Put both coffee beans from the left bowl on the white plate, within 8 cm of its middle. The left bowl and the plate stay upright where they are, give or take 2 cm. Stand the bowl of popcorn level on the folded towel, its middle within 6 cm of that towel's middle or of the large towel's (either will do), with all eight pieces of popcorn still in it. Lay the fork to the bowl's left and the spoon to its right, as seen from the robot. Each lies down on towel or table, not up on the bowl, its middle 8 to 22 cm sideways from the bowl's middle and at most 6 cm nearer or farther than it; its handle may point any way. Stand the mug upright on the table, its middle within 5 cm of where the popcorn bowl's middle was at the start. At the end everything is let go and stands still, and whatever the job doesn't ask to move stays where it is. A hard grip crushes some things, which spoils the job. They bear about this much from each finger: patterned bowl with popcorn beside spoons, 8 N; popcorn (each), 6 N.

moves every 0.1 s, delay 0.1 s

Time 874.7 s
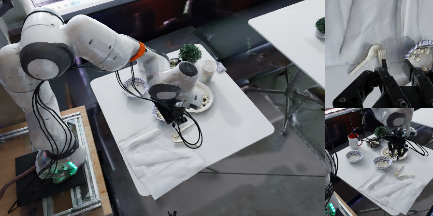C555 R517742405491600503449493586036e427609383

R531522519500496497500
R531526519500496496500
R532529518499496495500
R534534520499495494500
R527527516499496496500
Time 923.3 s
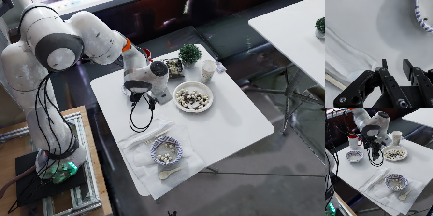C555 R488757443491598520519482596035e425609390

R472496533491517498500
R472497534491517498500
R472498535491518498500
R475499534492517499500
R477504536491519498500
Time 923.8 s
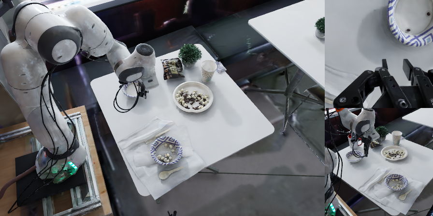C555 R480756456496599511536491593035e422609395

R480509535490520499500
R486511526491516499500
R489518520492512501500
R492521514494508501500
R494522510494506501500
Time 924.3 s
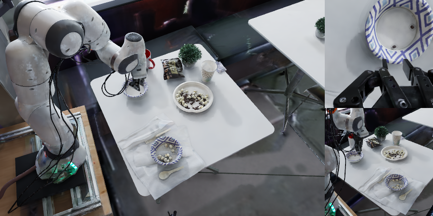C555 R472759469500600504552496585035e422611402

R495521509495505501500
R497515506496504501500
R498513504497503501500
R500512501
R500511500
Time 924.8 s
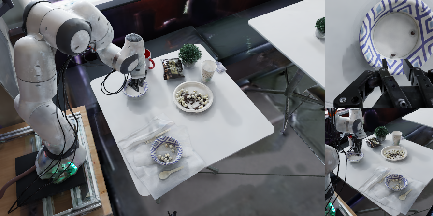C555 R471765472499600501555500583035e425615407

R500512499
R499512500
R499512501
R499511501
R500508501
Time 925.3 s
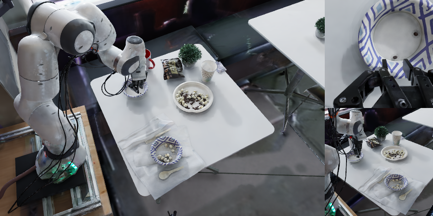C555 R471768472498600500555501583035e427616409

R500505501
R500502500
hold
hold
hold
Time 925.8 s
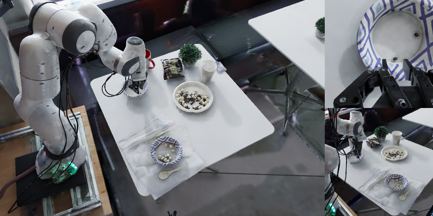C555 R471769472499600500556501583035e428617410

R499506504499504499487
R498510508499506499487
R498511509500507499490
R499513507500505499500
R501512504
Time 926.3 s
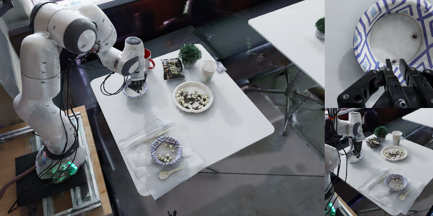C555 R470772474500600500561500580022e428618412

R502511501
R502510501
R502510501
R501509501
R501508501
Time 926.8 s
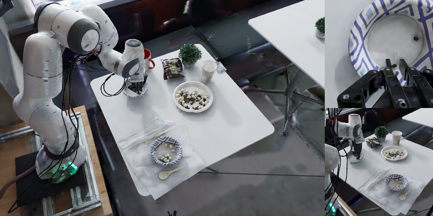C555 R470775474500600500561500579022e429621415

R501506501
R501503501
R501502500
R500501500
hold
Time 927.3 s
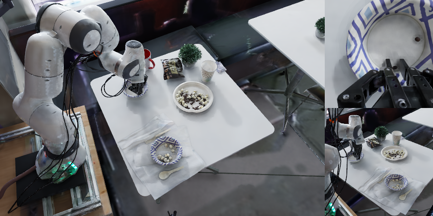C555 R470777474500600500561500579022e430622416

R500500500500500500478
R500500500500500500478
R500500500500500500481
R500500500500500500490
R500500500500500500492
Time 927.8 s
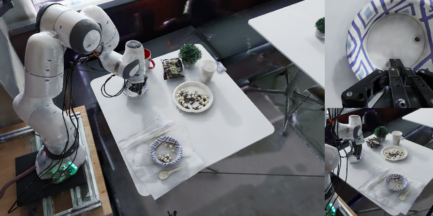C555 R470777474500600500561500579008e429621415

R500500500500500500492
R500500500500500500492
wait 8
R500488500
R500475500
R506458500
R511443498499499501492
R522445495498491501492
R532452493498482502492
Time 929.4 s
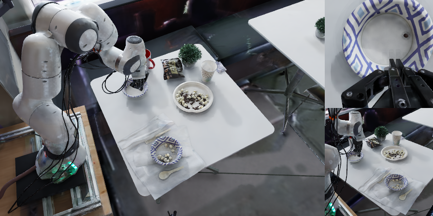C555 R474767477502600501561498580008e428619412

R525469491498484502492
R529484491498483503492
R531493493498481503492
R531496496498481503492
R537498499498480503492
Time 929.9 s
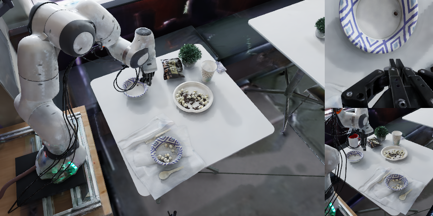C555 R488759475503600501543498590008e429617408

R540500501498479504492
R538501502498480504492
R541502502498479504492
R542502503498478504492
R539501503499480504492
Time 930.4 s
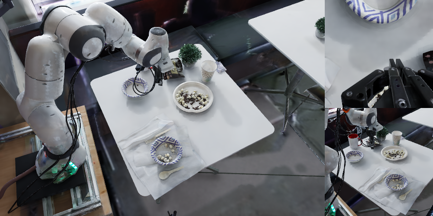C555 R504759475503600500521499598008e436621409

R540501503499479504492
R542500503499479504492
R539500504499480504492
R541500504499479504492
R543500505499478504492
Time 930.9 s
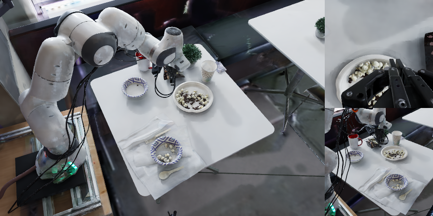C555 R520759475503600500498500600008e444628410

R540500505499480504492
R542502505499477504492
R543504505499475504492
R531504505500480504492
R526511505500486504492
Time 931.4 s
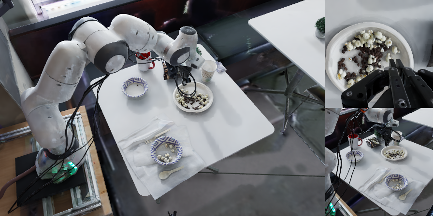C555 R536760476503600499473501596008e452636411

R520516504500490504492
R515516504500493503492
R510517504500495503492
R505515503500496503492
R502513502501496503492
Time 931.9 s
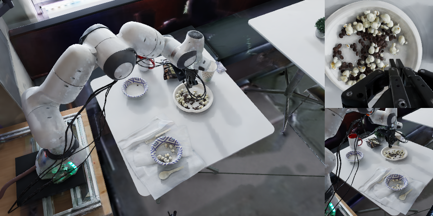C555 R541767476502600499467502594008e457644412

R501510502501497503492
R501506502501497503492
R502504502501497502492
R501504502502497502492
R501505502502497502492
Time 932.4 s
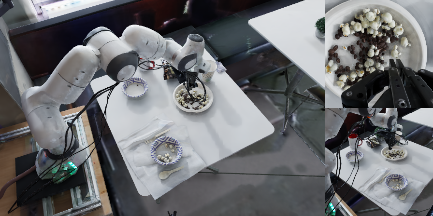C555 R541771476501600498467502594008e459647413

R501507502502497502492
R502505503502498502492
R503502503502498501492
R503499503502498501492
R503498503502498501492
